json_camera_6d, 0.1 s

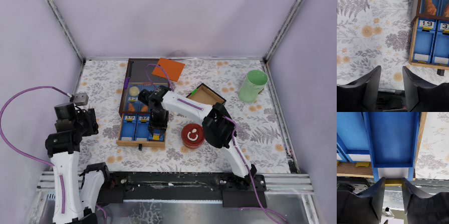R -55 101 944, -10 56 83, 99 14 2, 30. L -316 55 834, -3 -27 96, 100 -9 1, 38. Camera 966, -2 -49 -87
{"right": {"position": [-0.055, 0.101, 0.944], "rotation": [0.106, -0.819, 0.563, 0.990, 0.142, 0.021], "gripper": 0.030}, "left": {"position": [-0.316, 0.055, 0.834], "rotation": [-0.080, -0.960, -0.269, 0.996, -0.087, 0.012], "gripper": 0.038}}

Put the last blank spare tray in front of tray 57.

{"right": {"position": [-0.052, 0.104, 0.949], "rotation": [0.092, -0.846, 0.526, 0.995, 0.091, -0.026], "gripper": 0.024}, "left": {"position": [-0.316, 0.055, 0.834], "rotation": [-0.080, -0.960, -0.269, 0.996, -0.086, 0.010], "gripper": 0.038}}
